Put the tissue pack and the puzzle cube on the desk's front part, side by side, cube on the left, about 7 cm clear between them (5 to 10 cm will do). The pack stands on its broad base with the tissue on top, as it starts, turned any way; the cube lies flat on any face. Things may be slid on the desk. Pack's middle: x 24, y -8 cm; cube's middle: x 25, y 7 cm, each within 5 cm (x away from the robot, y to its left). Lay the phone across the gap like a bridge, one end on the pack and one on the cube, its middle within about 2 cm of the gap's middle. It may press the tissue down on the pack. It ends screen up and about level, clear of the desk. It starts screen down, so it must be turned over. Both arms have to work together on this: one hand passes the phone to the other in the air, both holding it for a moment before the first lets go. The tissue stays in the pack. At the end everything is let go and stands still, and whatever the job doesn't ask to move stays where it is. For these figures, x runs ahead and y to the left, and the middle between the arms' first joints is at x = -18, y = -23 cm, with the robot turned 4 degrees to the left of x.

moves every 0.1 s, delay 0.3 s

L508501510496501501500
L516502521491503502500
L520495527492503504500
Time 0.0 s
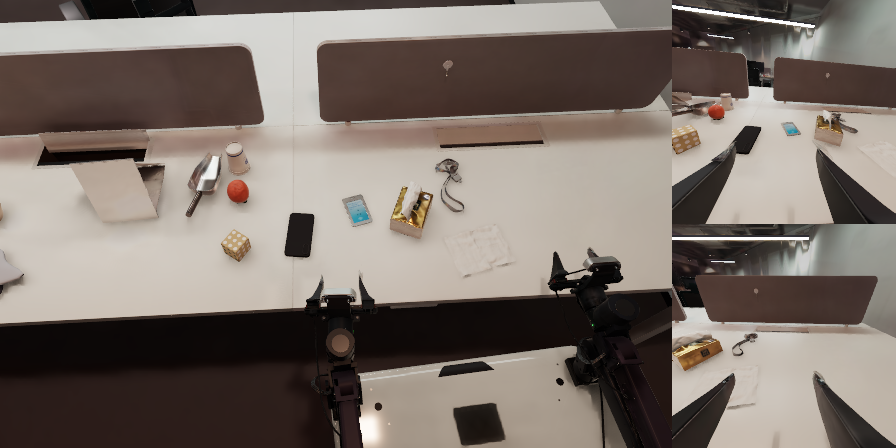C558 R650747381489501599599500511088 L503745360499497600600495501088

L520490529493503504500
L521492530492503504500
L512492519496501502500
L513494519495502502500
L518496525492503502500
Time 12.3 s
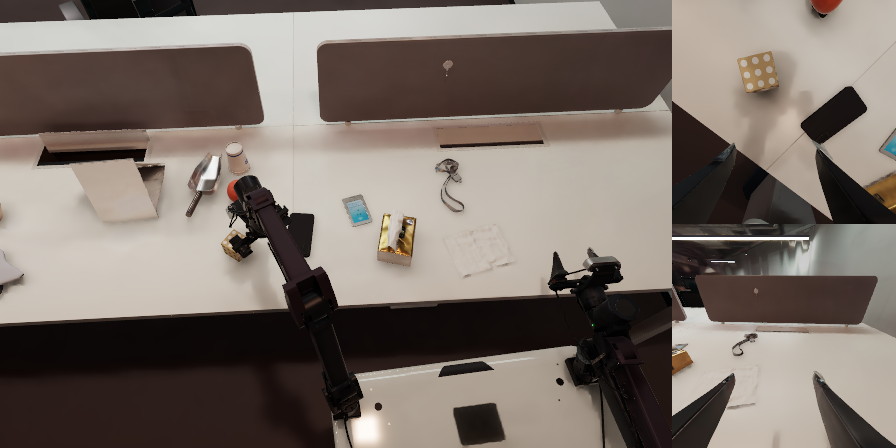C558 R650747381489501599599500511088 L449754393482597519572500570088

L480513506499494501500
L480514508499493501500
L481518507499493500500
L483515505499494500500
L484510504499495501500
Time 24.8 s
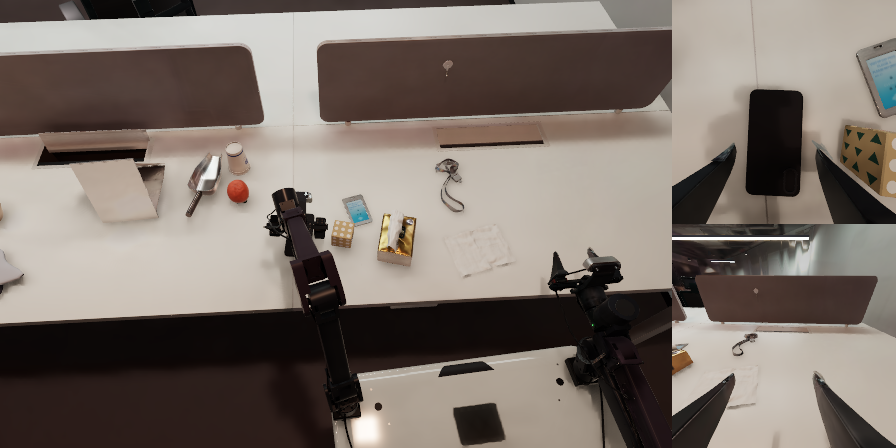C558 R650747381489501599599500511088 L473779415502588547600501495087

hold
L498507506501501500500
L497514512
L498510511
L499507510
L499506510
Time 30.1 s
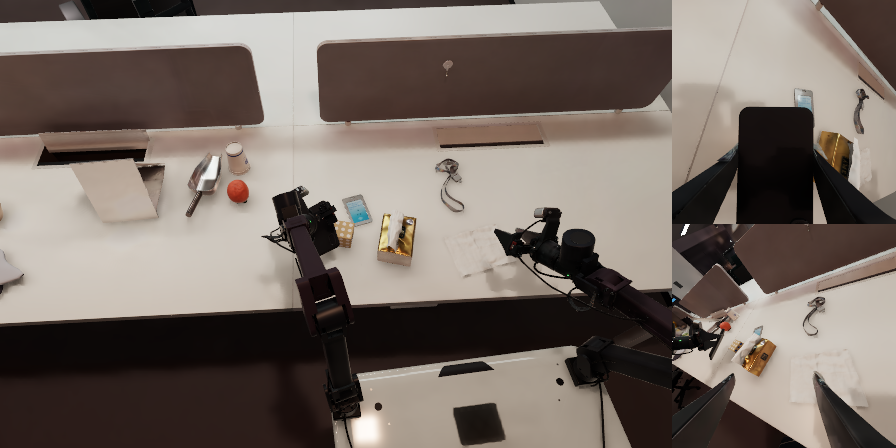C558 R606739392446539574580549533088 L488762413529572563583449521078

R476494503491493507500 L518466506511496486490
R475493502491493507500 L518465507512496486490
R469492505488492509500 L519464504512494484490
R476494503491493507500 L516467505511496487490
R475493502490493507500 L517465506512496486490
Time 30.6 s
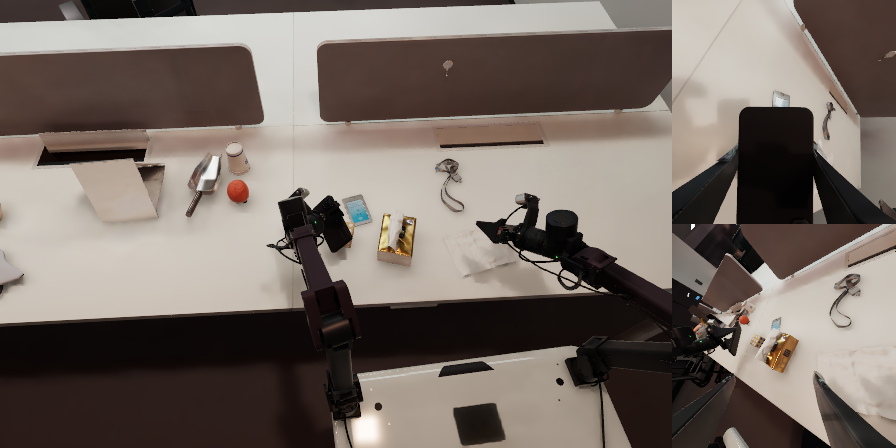C558 R593736394433543561570563533088 L494754412534562571569432526078

R469491504488492509500 L519466503512495483490
R477494502491493507500 L516469504511497487490
R476495501491493507500 L516467505512496487490
R468492504489491509500 L518466502513494484490
R476494502491493507500 L514469503512496488490
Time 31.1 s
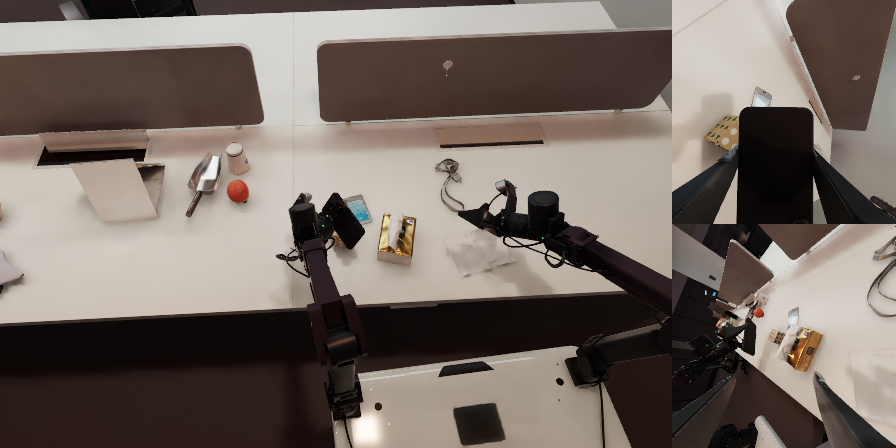C558 R580734397423543546559576528088 L501748411536550579551419529078

R475493500491493508500 L512467504512495487490
R468491502489491510500 L515467502513493484490
R476493501492493507500 L513470503511496488490
R475494499491493507500 L513468503512496487490
R468491501489491510500 L515468501513493484490
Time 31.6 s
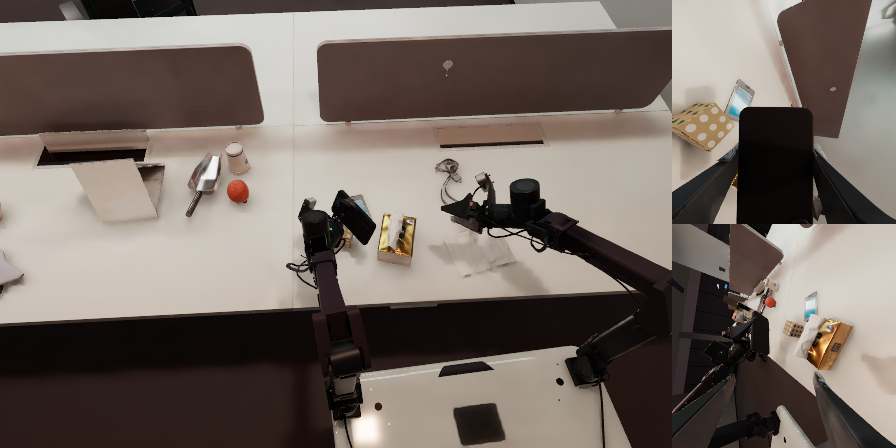C558 R567733399414540531547586521088 L507744410535538586531409527078

R477495500491493507500 L511470502512495488490
R476495499491493507500 L512469502513496487490
R471491500491492509500 L512469501513494486490
R476494499492493508500 L511471500512495488490
R481495498492494506500 L509470500513496489490
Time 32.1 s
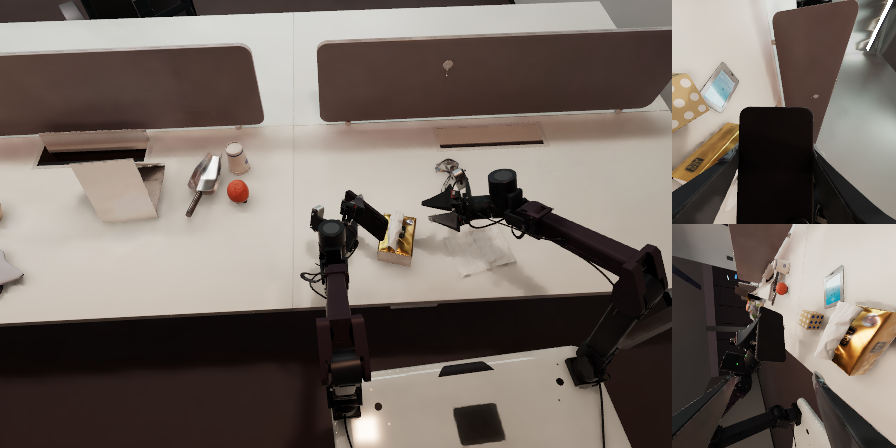C558 R555732401407534516536593511088 L513741409532527591511404524078

R482492499494494506500 L507472501512496489490
R483494499494494506500 L508473501512497490490
R486495498495495505500 L507473501511498491490
R489494498496496504500 L506474501511499492490
R493493498498497503500 L504476501510500495490
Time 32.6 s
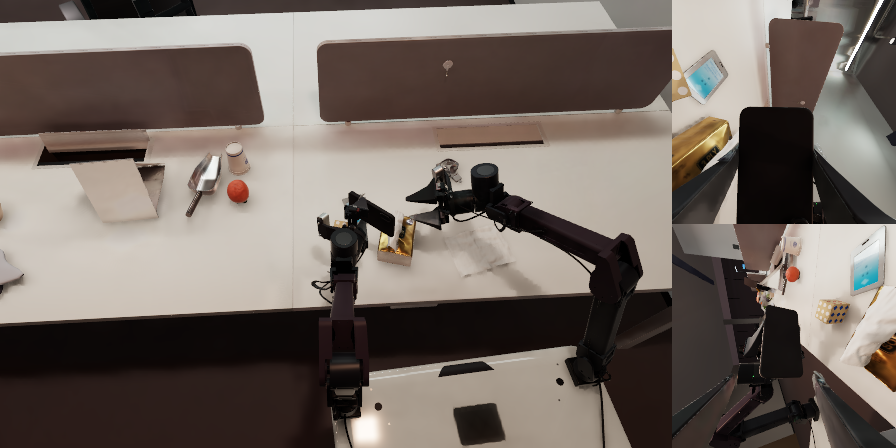C558 R544732401404526504527596501088 L517739408526517595495402519078

R494494498499498503500 L504477501509500495490
R493495498498498503500 L505477500509499495490
R492495498498497503500 L506477500510499494490
R492495498498496503500 L506476500510499494490
R494495498498497503500 L505475500510500495490
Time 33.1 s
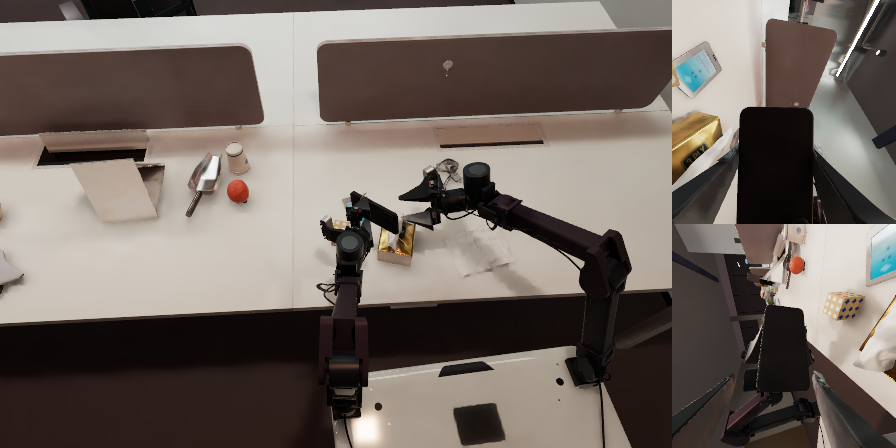C558 R540731401403523499523597497088 L519738407523513596488402516078

R496496498 L504476501509501496490
R498495498 L502477501509501497490
R499495498 L502477501509501497490
R500495498 L502477501509501497490
R500495498 L502477501509501497490
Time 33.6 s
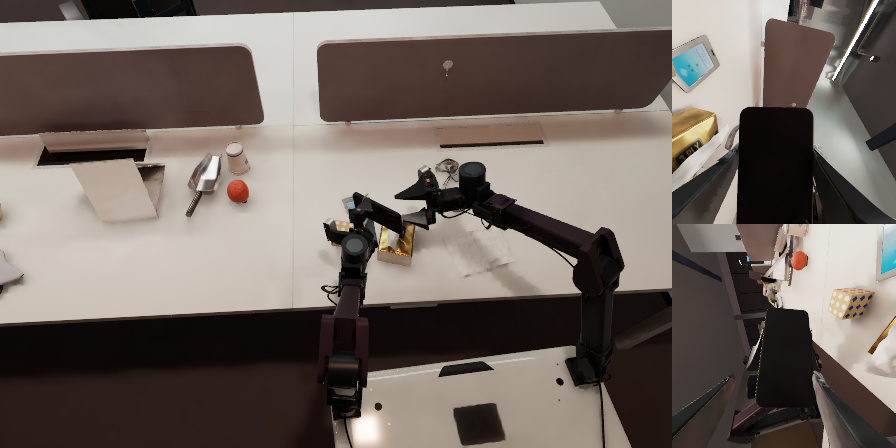C558 R537732402402520496520598493088 L520738407521511597484402515078

R500495498 L502481500507501498490
R500496499 L502487500505501499490
R500497499 L501492500503501499490
R500498499 L501494500
L500497500
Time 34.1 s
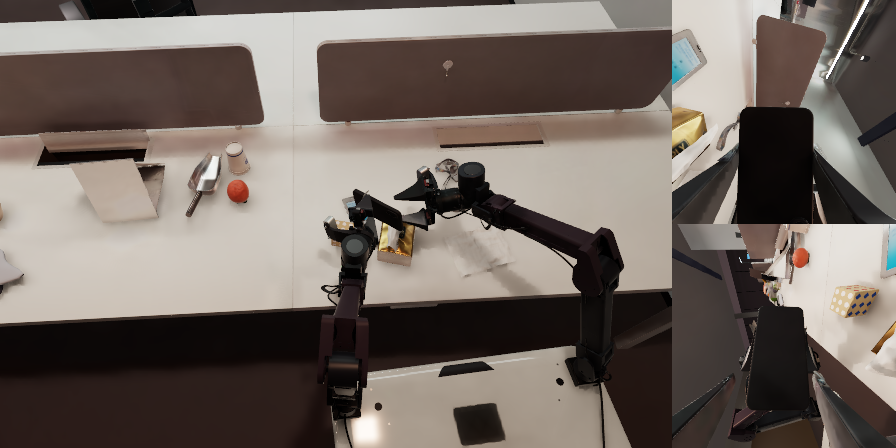C558 R537731401402519495520598494088 L520734407521505598482402509078

L499498500
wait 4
L507499499
L513497498
L516497499
L513499500
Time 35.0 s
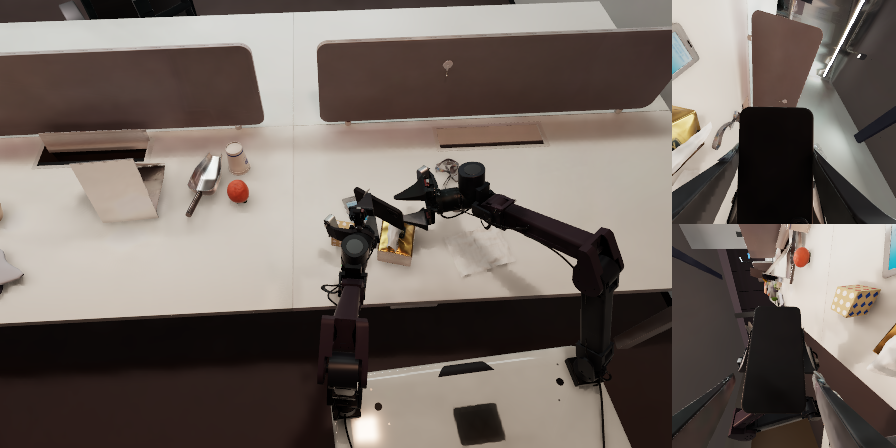C558 R537731401402519495519598494088 L521732407522503597482402507078

L507502500
L505503500
L506502501
L508502501
L507502501
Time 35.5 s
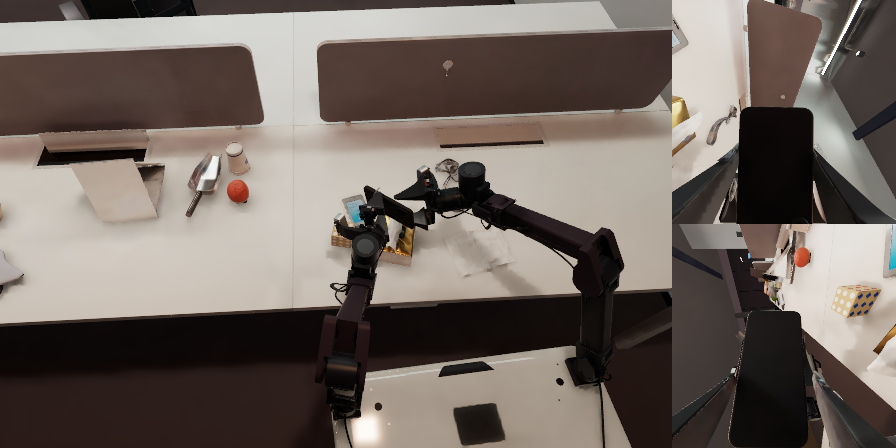C558 R537731401402519495519598494088 L527730407523502597481402506078

L506504501
L507504501
L506504501
R500500500500500500460 L503505501
R500500500500500500460 L500506502
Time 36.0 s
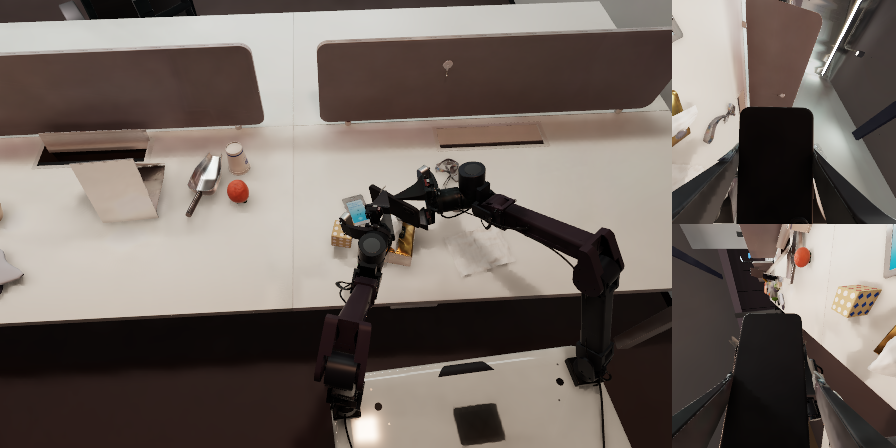C558 R537730401402519495519598494088 L531728407523501597481402506078

R500502500500500499460 L498503502
R500502500500500499460 L498503501
R501502500500500499460 L498503501
R500502500 L499503501
L499503501
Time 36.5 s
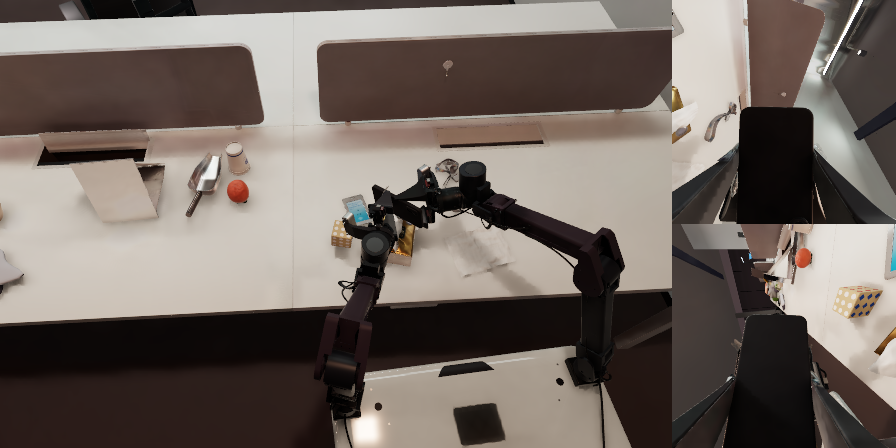C558 R537730401402519495519598495078 L532729407523502597481402507078

L498502501
L498502501
L499502501
hold
L499502500
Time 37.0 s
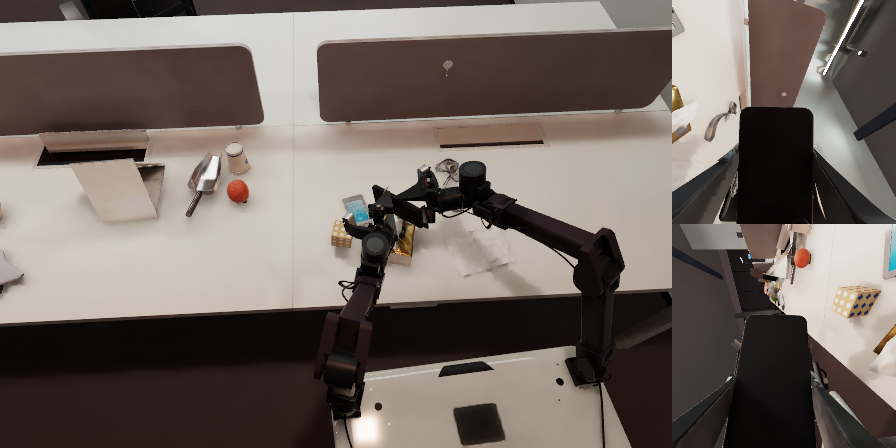C558 R537730401402519495519598494078 L532729407523502597481402507078

L499502500
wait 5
L500501500500500501514
L500501500500500501512
L500501500500500500510
R500496499 L501500500499501497500
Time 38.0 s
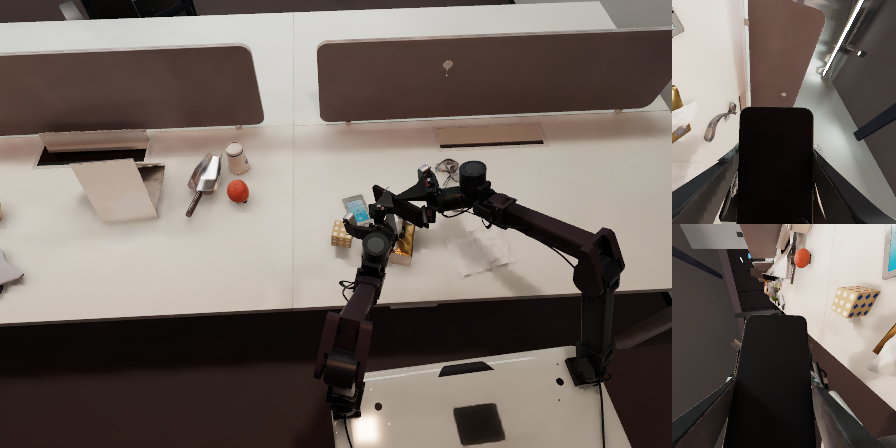C558 R537730401402519495519598495078 L533729407523502597481402507078

R500495499 L501500499499501497500
R500496498 L502500499499501497500
R500496499
R500496500 L498500487
R500496500 L495500476
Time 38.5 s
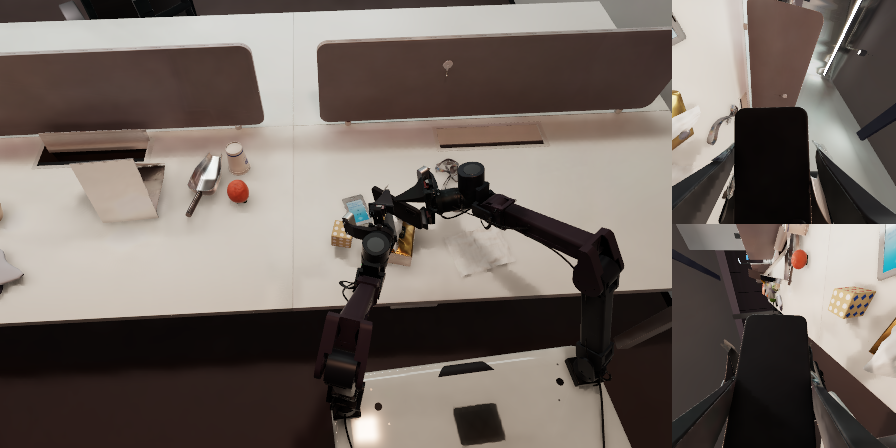C558 R537731401402521496521598494078 L532730407522503598484402507088

R500498501 L487501470
R500499502 L481503469
L481505471
R500501501503500499490 L477506479
R500504501505498498490 L471506485498502500500
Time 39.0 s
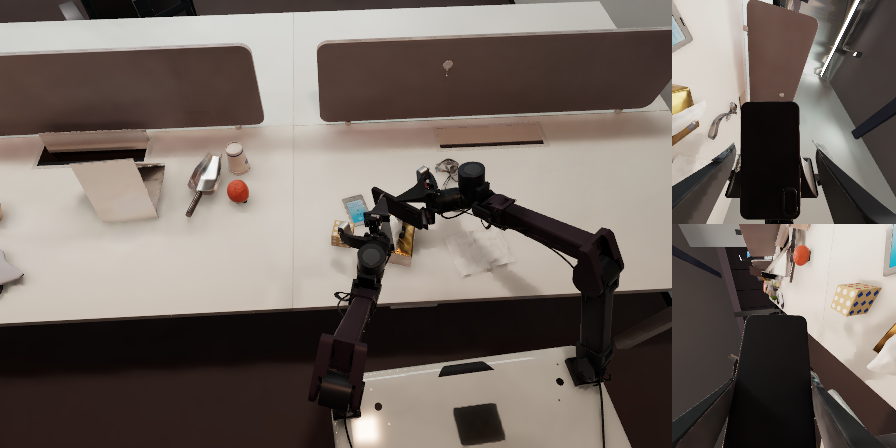C558 R537731400402520494520598494078 L528727398521501598482402505088

R500506500507497498490 L469506487498502500500
R500508499510496497490 L470505487497503500500
R499509499512495496490 L470504488497503500500
R499509499513494495490 L470505488497503500500
R499511499513494495490 L470506487497503499500
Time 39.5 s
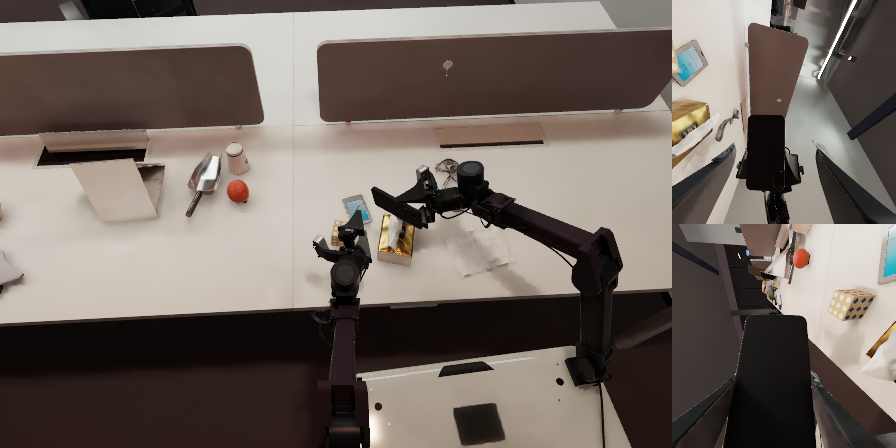C558 R537732401403522494522598501078 L512726389520500598482402504088

R499512498514494495490 L470505487498503499500
R498512499513494495490 L472505489498503499500
R496514500516493494490 L476503490498503499500
R495516500518492493490 L479501491499503499500
R495518500519492492490 L490500495
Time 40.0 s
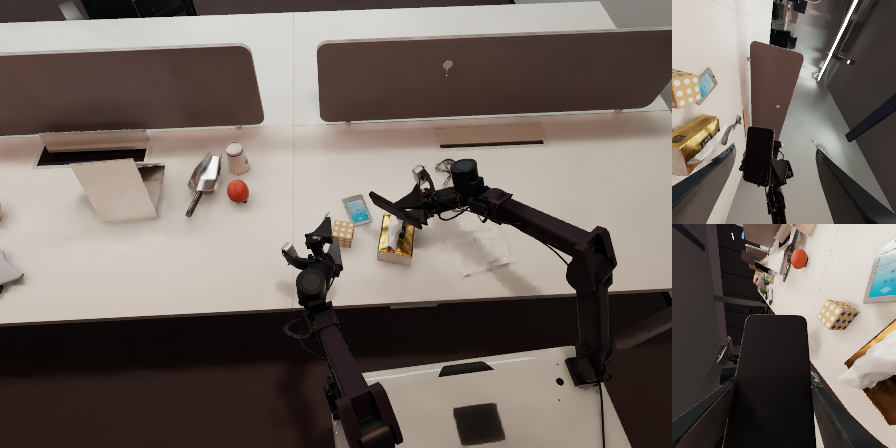C558 R536736402405530492527594522078 L495726383520501598481402505088

R494518500520491492490 L499501498
R492518501520491493490 L503500500
R492519501520491493490 L502501500
R491519502519491492490 L502501500
R490518503519491492490 L502502500
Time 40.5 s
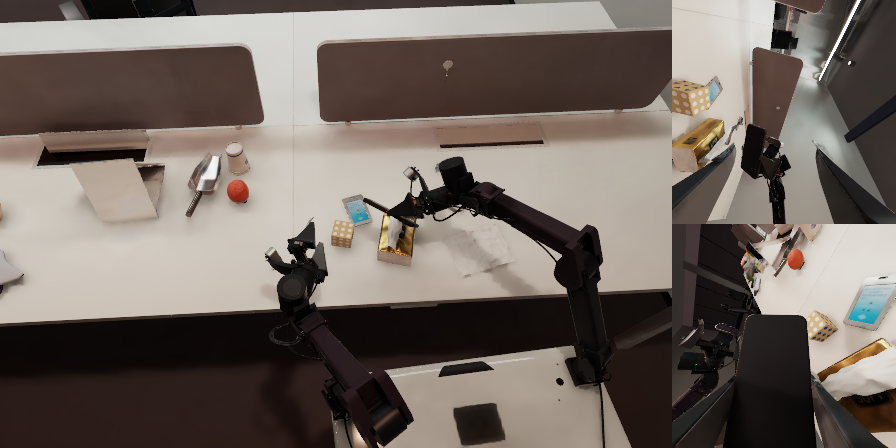C558 R534743405409542493533580551078 L487726381521502598481402506088

R491517502519491492490
R492516502519491492490
R492515502519491492490
R491515502519491493490
R492516502519491492490
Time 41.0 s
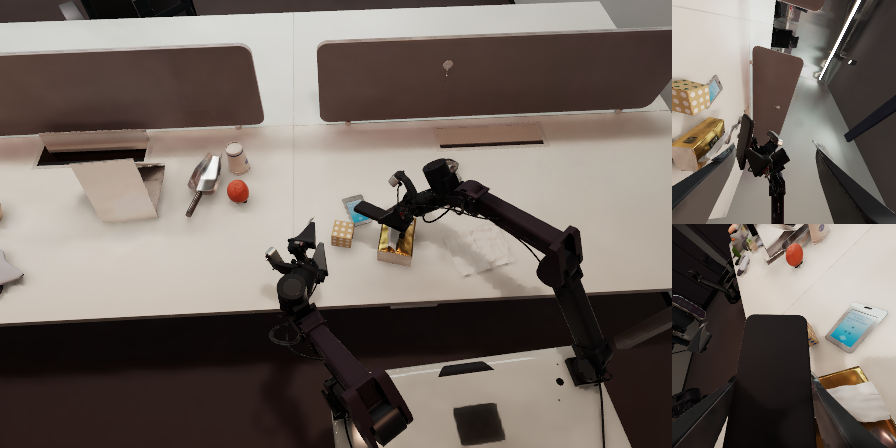C558 R529751408416554497533556576078 L487726381522502598480402506088

R492516503519491492490
R492515503519491492490
R493515503519491492490
R494515501519492492490
R495515501518492493490
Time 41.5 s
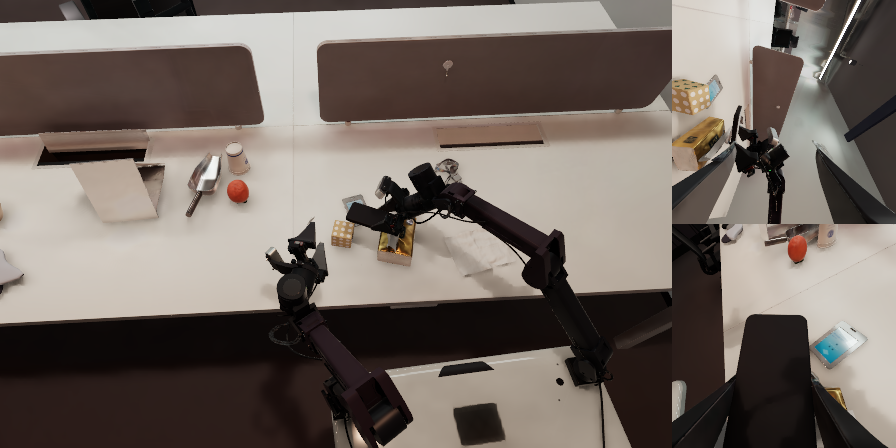C558 R525758411422563505526526593078 L487726381522502598480402506088

R495518501512494496490
R495521501506497498490
R496521500502498499490
R498515501
R499511500
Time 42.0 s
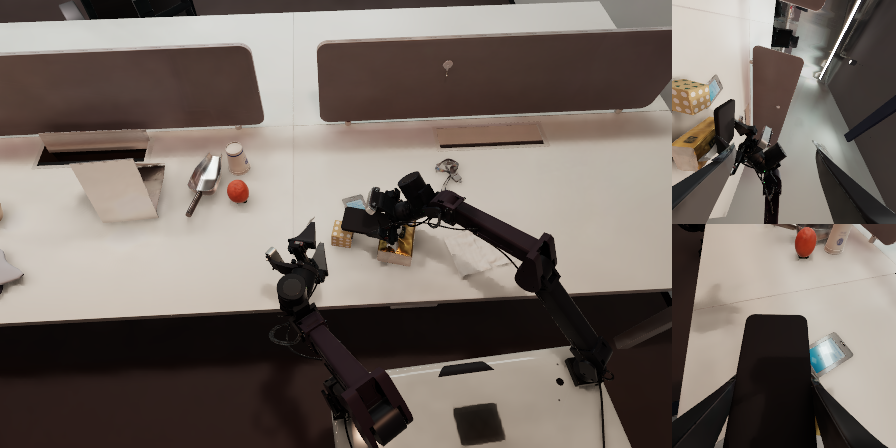C558 R522765411427567513517500599078 L487726381522502598480402506088

R499509500
R500509499
R500508499
R501511499
R503515499
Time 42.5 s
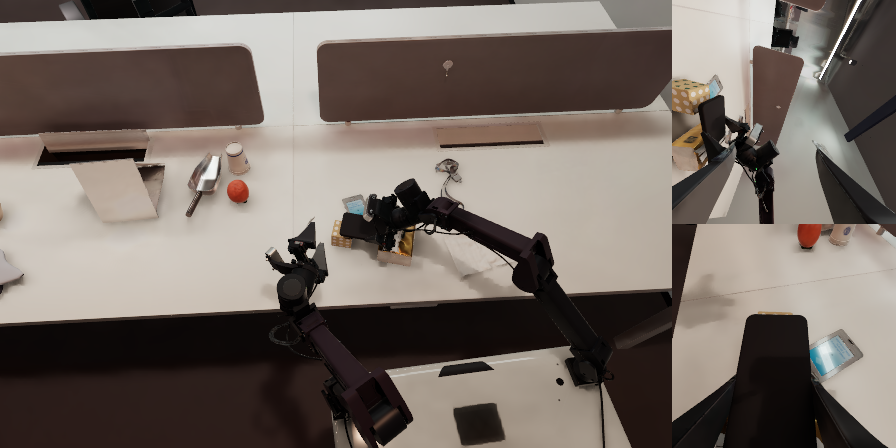C558 R521771412427567513516499599078 L487726381522502598480402506088

R504516498500501496490
R504514499499501496490
R504512499499501496490
R504511499499501496490
R504511498499501497490
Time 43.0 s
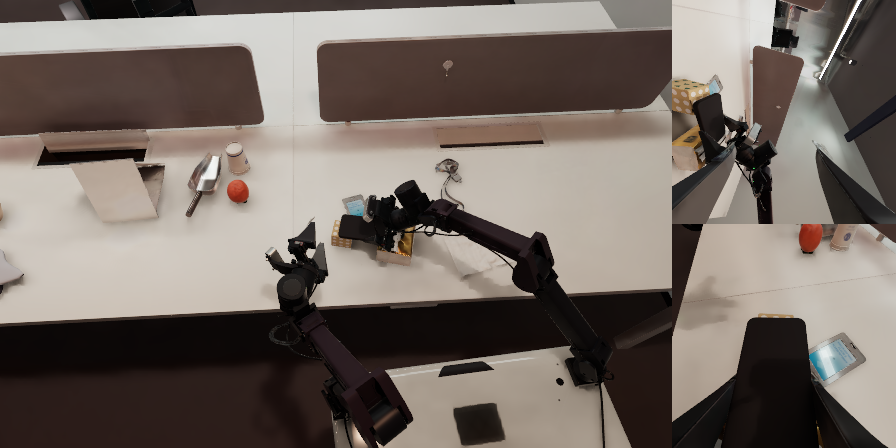C558 R520772412425565512515499599078 L487726381522502598480402506088

R502507497
R502504497
R503503497
R503503498
R503503498
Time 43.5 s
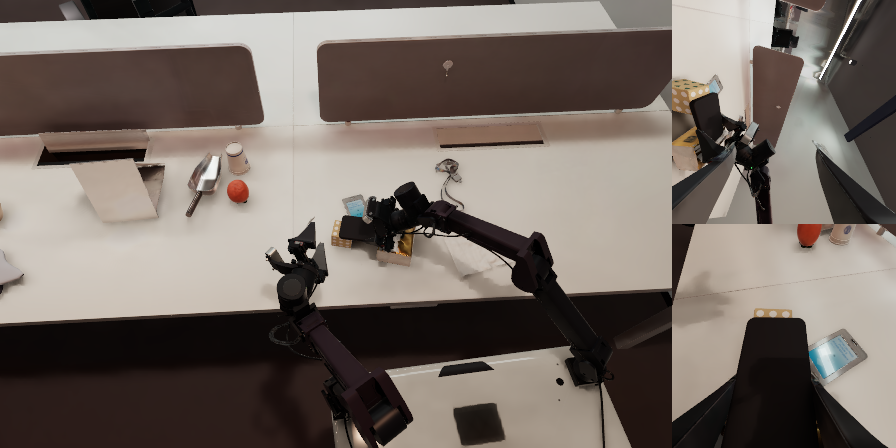C558 R520774412426566513516498599078 L487726381522502598480402506088

R502503498
R502503498
R502503499
R501503499
R501503500
R501503500
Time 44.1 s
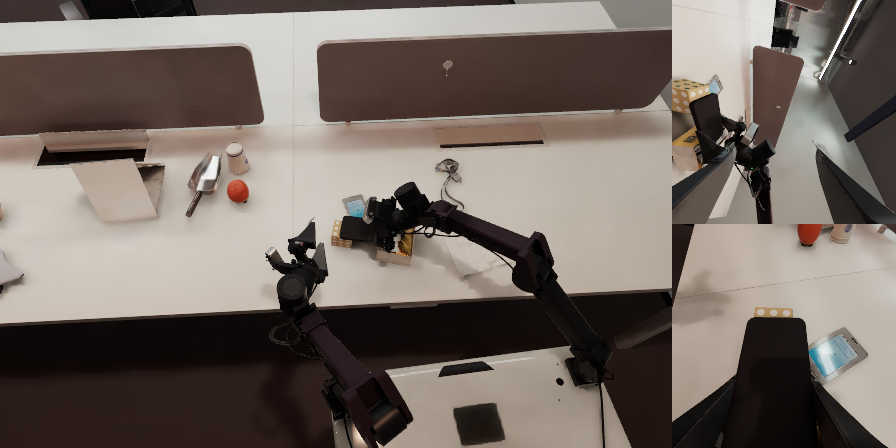C558 R521774412427567513516498599078 L487726381522502598480402506088

R501502499
R501502500
R501502500
R501502500
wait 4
R500501500500500499514
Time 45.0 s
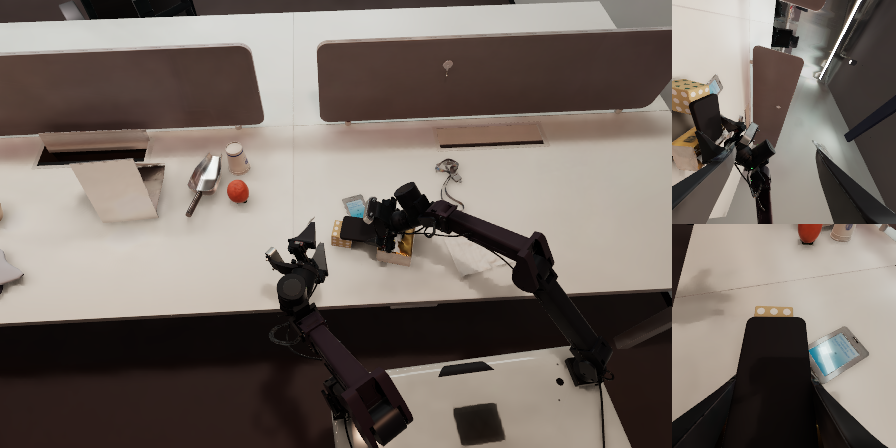C558 R521774412427567513516499599078 L487726381522502598480402506088

R500501500500500499512
R499500501501499500510
R495494502502499503500
R494491502502499504500
R496493501501499503500
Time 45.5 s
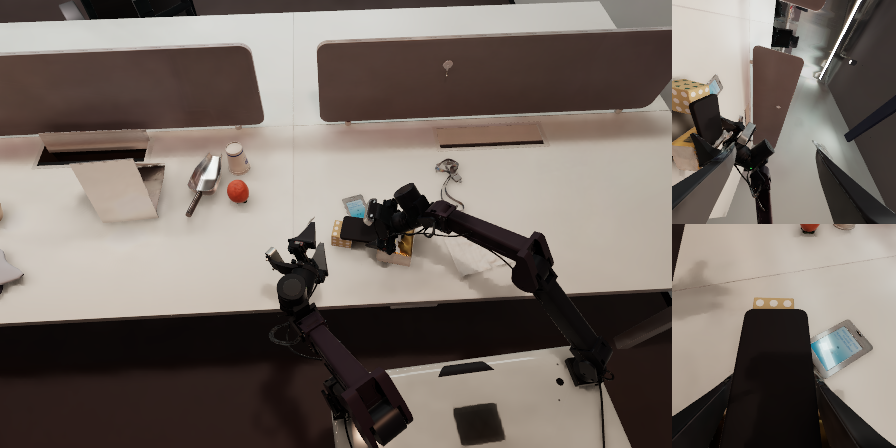C558 R522777411430570512517499599087 L487726381522502598480402506088

R497495500
R503485499
R509476498
R521463494
R531454494
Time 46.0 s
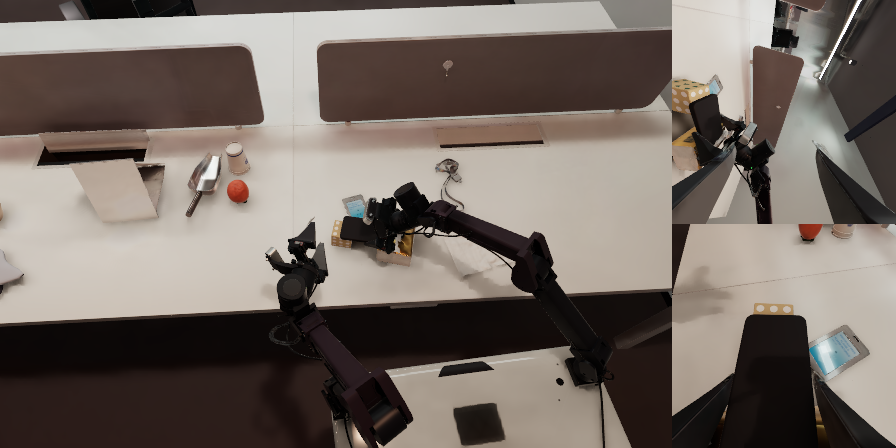C558 R521775412428568513516498599088 L487726381522502598480402506088

R539455494
R542460493
R539467491
R535470491
R520484493
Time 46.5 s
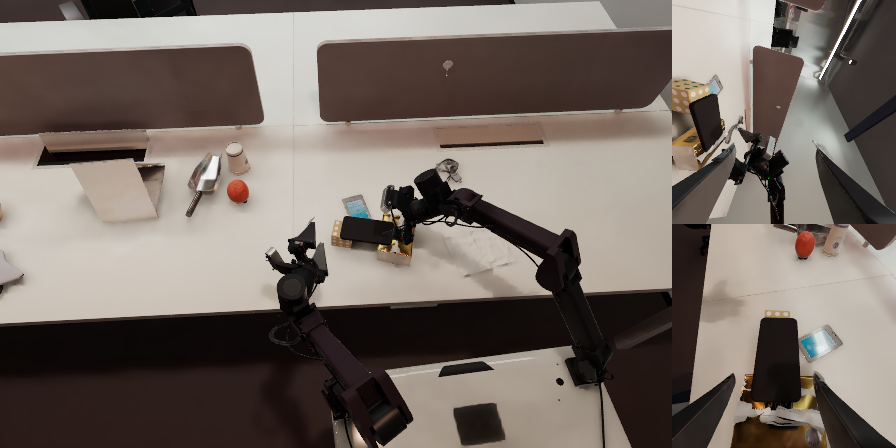C558 R533756410427567513516498599088 L487726381522502598480402506088

R508496496
R502505497
R502504498
R502503498
R501503498
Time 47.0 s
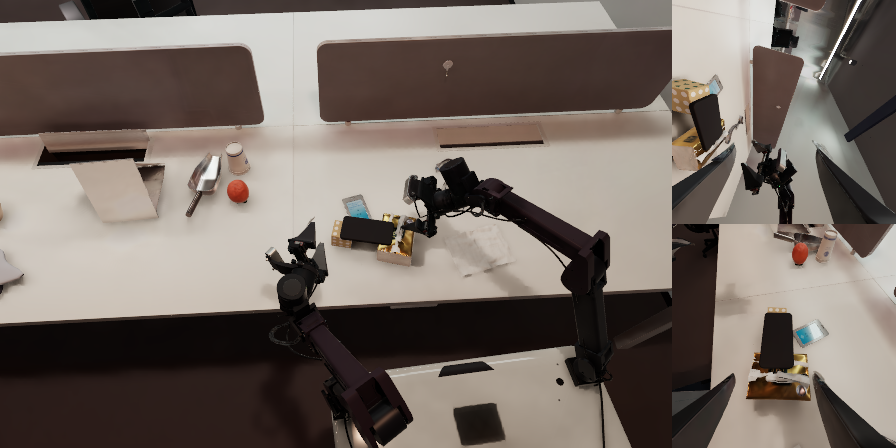C558 R544746409427567514516498599088 L487726381522502598480402506088

R501502498
hold
hold
hold
hold
